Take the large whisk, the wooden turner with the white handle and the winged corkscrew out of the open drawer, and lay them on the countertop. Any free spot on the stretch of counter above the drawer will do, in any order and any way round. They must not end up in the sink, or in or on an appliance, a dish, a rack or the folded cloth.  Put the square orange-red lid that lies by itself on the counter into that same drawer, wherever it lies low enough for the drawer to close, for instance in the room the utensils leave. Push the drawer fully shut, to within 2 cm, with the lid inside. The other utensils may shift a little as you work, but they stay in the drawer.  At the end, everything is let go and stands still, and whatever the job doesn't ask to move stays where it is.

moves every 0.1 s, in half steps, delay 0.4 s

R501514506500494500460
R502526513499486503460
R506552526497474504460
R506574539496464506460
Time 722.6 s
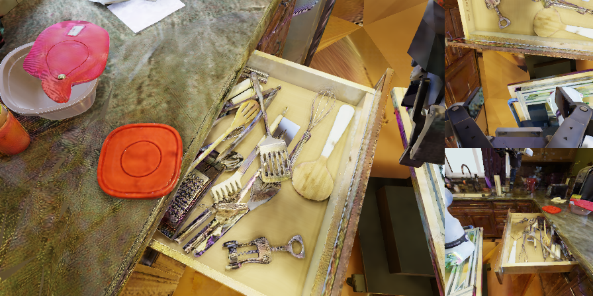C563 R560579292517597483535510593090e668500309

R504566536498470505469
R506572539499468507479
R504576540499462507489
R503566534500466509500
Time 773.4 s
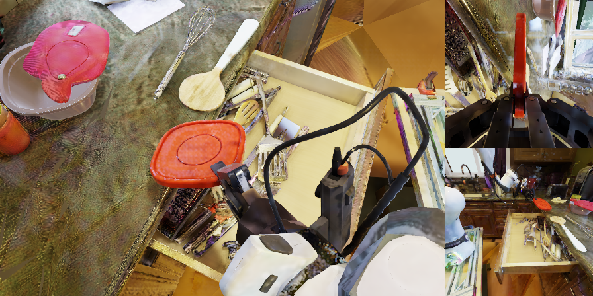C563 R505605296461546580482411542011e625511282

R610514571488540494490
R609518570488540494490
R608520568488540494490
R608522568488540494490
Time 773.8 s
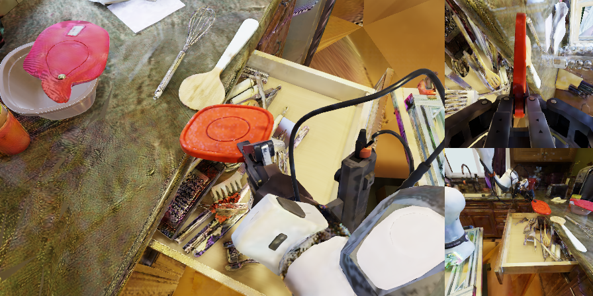C563 R514606306474547584489412546011e626510285

R610522567487540495490
R608524563487540495490
R608526563487542495490
R607526562487542495490
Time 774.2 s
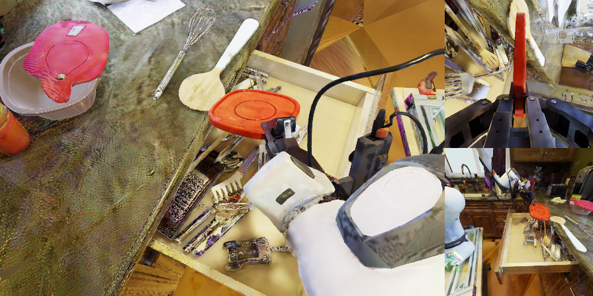C563 R526609318492550586500413550011e627508289

R606528560489540496490
R607528557489540496490
R607528557488540497490
R608528554487542495490
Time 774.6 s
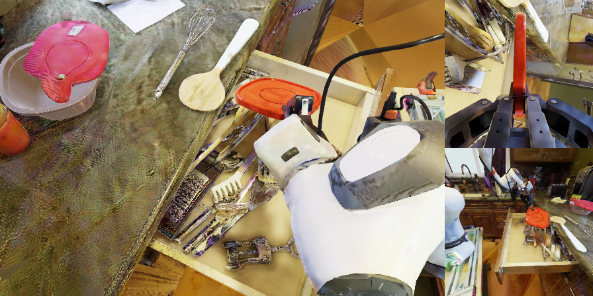C563 R536612327506552585508415552011e627507293

R606532553487544495490
R605534552487544495490
R592532540488540497490
R583546533489530496490
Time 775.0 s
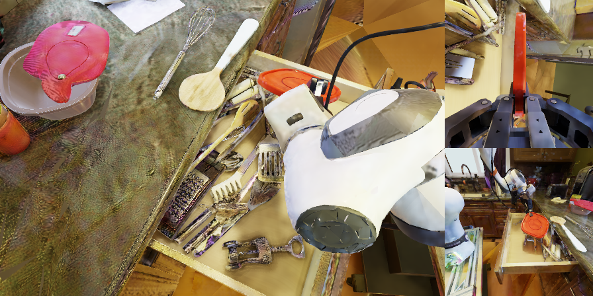C563 R548616339523554581519416551011e626506296

R573562527490522498490
R558560514490514498490
R546576509493510499490
R537588507495508498490
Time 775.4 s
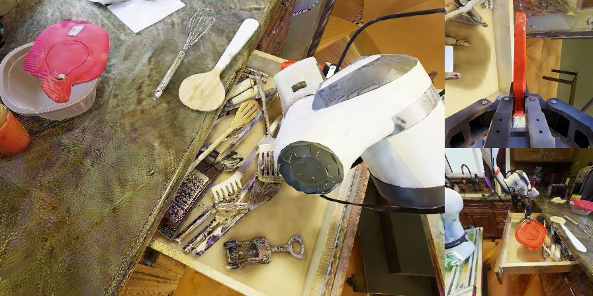C563 R558621348536556574527417549011e625506299

R529578501495506498490
R526570503496506497490
R525562501496504497490
R524564499495506498490
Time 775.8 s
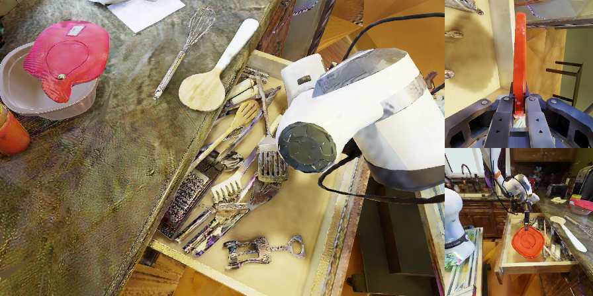C563 R562629351538558572529419550011e623507298

R523568498491506500490
R516572483487506502514
R509574467485506505500
R501574451481504507507
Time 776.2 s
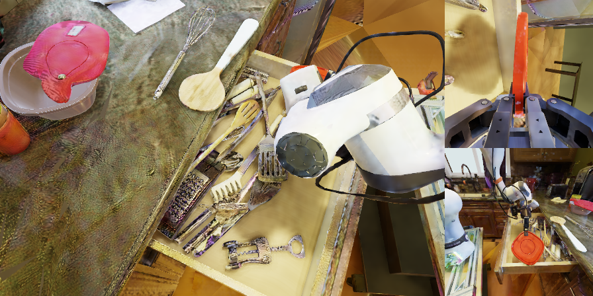C563 R563635355540554574527416547011e618511293

R502562453487504504500
R503554461488504503500
R500554462487506504500
R499562461481506507507
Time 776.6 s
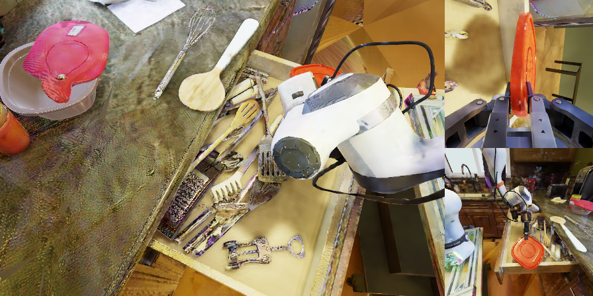C563 R563643353539558572529418550021e614514290

R495568458480506510507
R497560461480506510505
R507548472485506505500
R509538478486506502500
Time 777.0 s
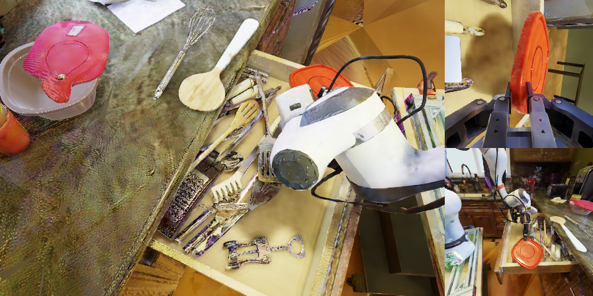C563 R562648351538559571529419552024e612516288

R510536480486506502500
R512528483487506502500
R514528482489504501508
R516528483489504501508
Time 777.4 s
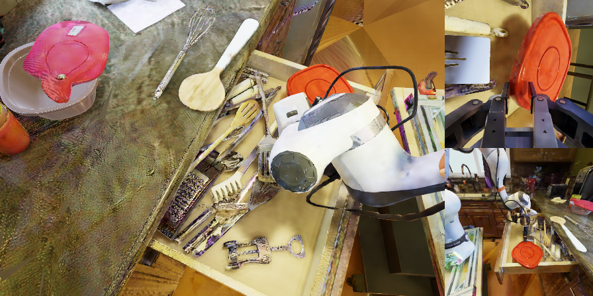C563 R560654348536564568532423556026e610517287

R515530481487504502506
R518532482487504500500
R521526483488506499500
R522520485490506498500
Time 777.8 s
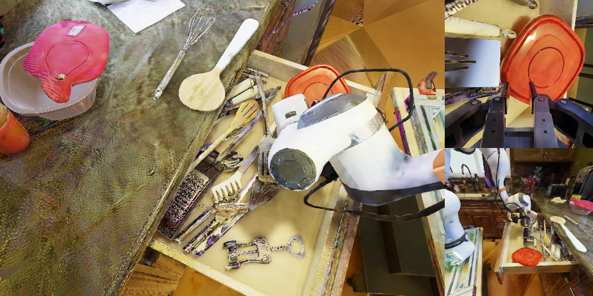C563 R559657348534567566534426558034e608518288

R522514485490504498500
R519512484490504498500
R519512484490504498500
R522510485492504497500
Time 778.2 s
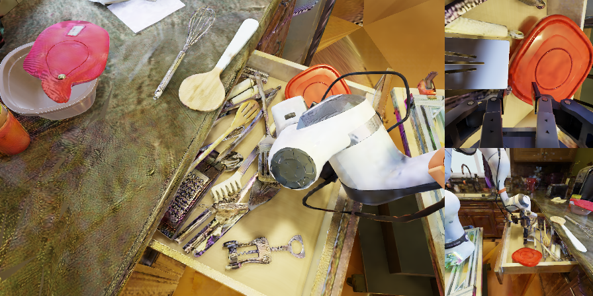C563 R559659347534568565535427559034e608519288

R518508487492502497500
R514504491495500498500
R508500494
R505496496
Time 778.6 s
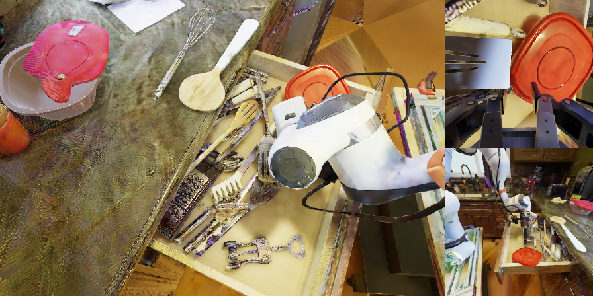C563 R560660347535569563536428559034e607519288

R501494497
R501494497
R499496498
hold
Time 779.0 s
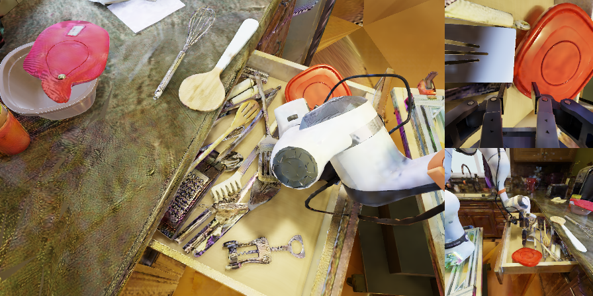C563 R561661346535570562535428560034e608519288

hold
hold
hold
R494486492502500499508
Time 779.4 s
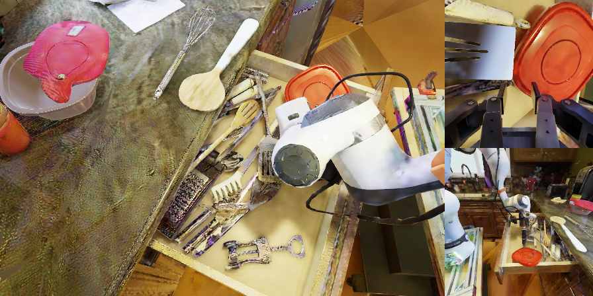C563 R561660345535571561535429561034e608518289

R488474479502500499508
R481444469502500499506
R477418462
R471396449
R468384442
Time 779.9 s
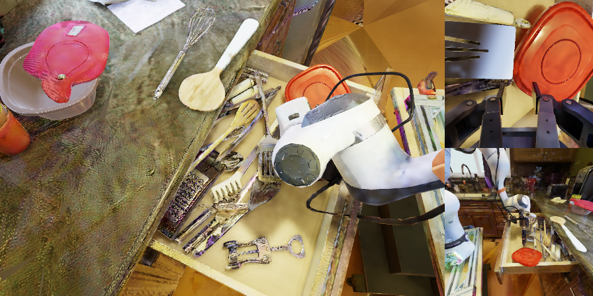C563 R561660345535571561535430562043e609517289

R467406432491492500500
R468432424481484502500
R473466417475478503500
R477488411472474502500
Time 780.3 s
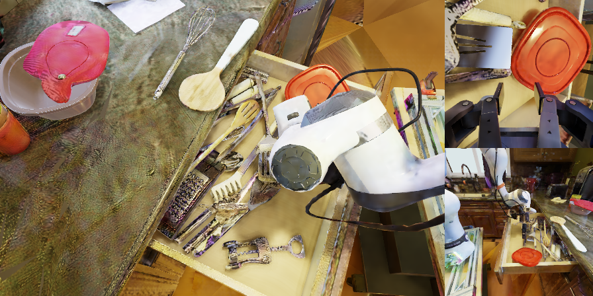C563 R557649338535571561536430562042e614513292

R485502418475478503500
R483514415473476504500
R480520412471474505500
R482518420473478504500
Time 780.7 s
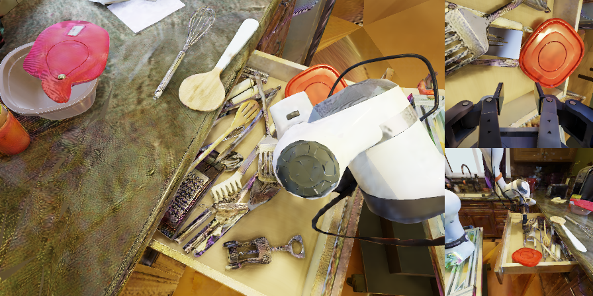C563 R551641325527580554530440574042e622508297

R481518418471476505500
R479518415470476506500
R482518422473478504500
R481518418471476505500
